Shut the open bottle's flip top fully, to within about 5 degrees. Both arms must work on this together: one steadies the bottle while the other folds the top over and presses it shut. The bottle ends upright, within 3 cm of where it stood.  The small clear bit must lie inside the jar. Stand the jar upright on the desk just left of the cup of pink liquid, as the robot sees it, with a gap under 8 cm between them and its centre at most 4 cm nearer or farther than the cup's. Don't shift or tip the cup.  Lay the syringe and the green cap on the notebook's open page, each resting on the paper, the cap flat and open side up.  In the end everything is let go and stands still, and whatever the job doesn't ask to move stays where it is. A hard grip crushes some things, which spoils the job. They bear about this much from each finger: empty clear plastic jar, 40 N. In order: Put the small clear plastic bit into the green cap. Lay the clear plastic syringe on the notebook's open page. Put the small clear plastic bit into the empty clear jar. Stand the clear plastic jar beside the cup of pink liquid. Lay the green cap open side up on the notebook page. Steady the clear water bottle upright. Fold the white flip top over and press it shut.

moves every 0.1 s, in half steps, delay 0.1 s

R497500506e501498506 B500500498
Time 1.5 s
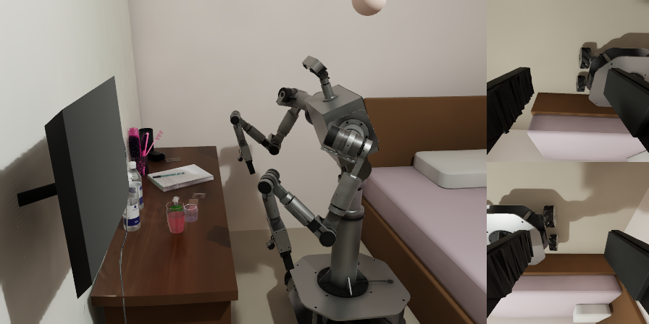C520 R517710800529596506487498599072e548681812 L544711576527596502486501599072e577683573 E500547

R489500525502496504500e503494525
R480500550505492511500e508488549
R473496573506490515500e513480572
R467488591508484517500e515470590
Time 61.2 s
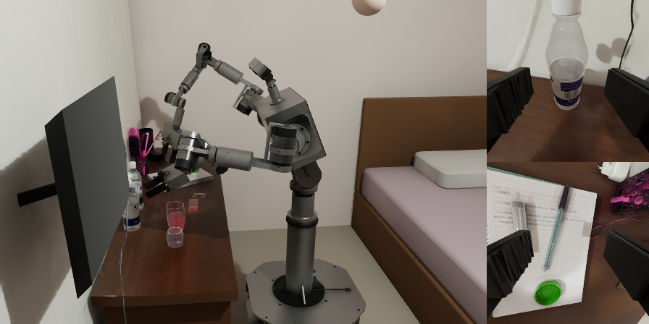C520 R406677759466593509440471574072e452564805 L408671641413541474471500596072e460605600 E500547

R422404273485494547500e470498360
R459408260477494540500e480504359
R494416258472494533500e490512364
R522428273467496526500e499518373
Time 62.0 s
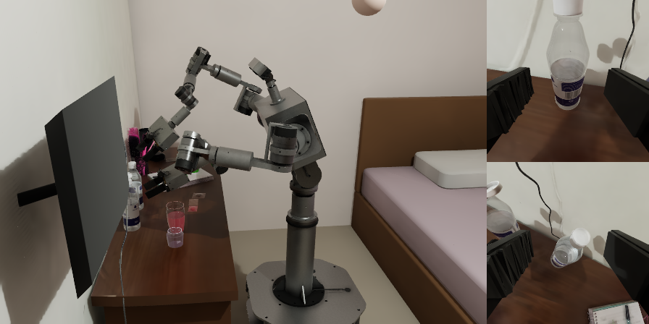C520 R400643671427565479453475585072e447567755 L408671640413541474471500596072e460605600 E500547

R513494475e504504486
R502498496
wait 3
R490504465490502501500e496520481
R471512392470504500500e488566448
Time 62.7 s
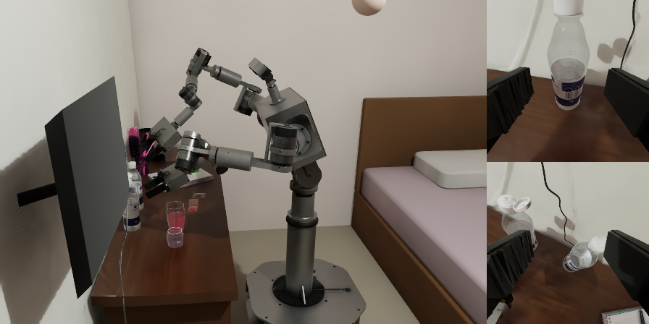C520 R401642667427564476453478586072e448570750 L408671640413541474471500596072e460605600 E500547

R459528356458506499500e486600430
R466534395466508498500e492586445
R487524458486504498500e499542476
R501508492
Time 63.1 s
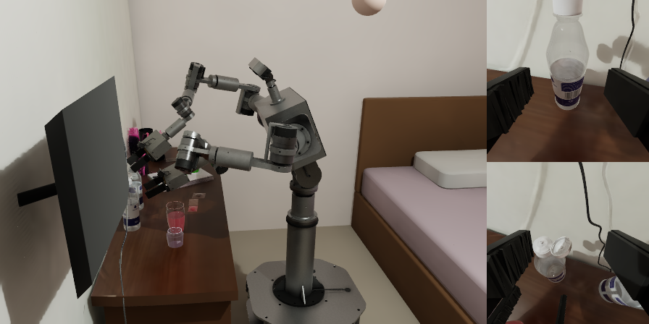C520 R394647644426557464457500590072e446584741 L408671640413541474471500596072e460605600 E500547

hold
hold
hold
R497504506500500500460 L492508497
R498508514500500500460 L483512494
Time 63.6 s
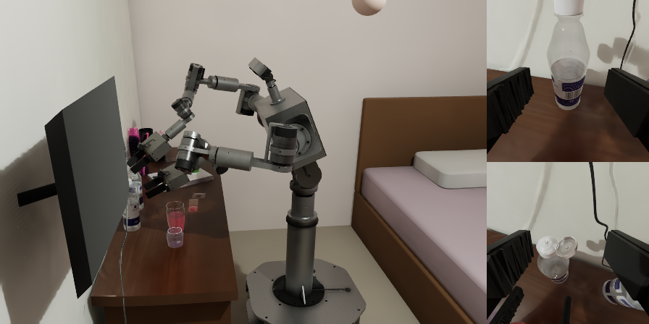C520 R394647644426557464457500590060e446585740 L407671640413541474471500596072e460605600 E500547

R498510516500500500460 L479514491
R498510516502500500464 L479514491
R496510514500502500484 L479514491498500498500
R497510512 L479514491
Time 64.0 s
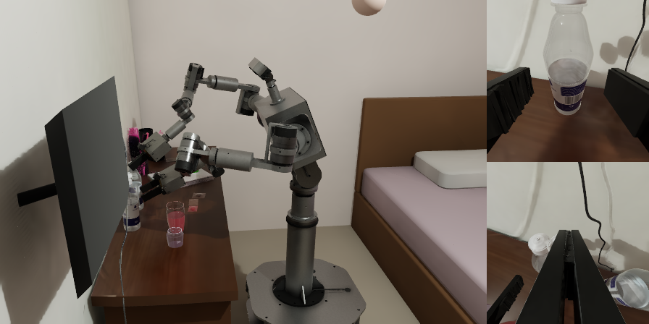C520 R393648647425557465457500590000e444584743 L403674639413542474471500596072e459607598 E500547

R497510512 L477512491
R495510511 L479512491
R495506505 L489508495
R496508504 L489508495
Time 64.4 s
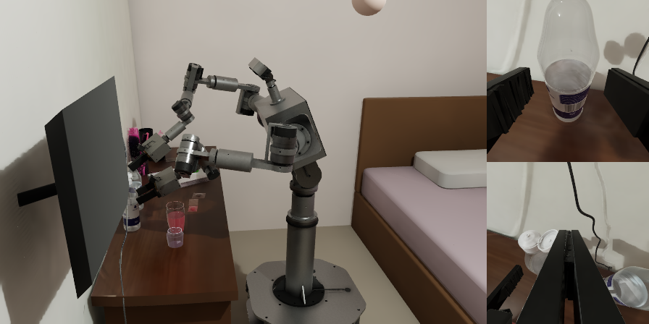C520 R392650650425557465458500591000e444585744 L399676638413542474471500596072e459607597 E500547

R494508501 L487510494
R494508501 L487508494
R494508501 L489508495
R494508501 L489508495
